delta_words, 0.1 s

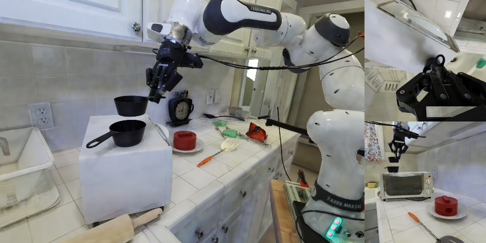R -77 104 544, -28 91 -32, 77 2 -64, 19. Camera 417, 2 30 95, 100 -6 0

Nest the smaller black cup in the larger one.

R left 16 down 9 near 19 ccw 6 tipright 1 close 18
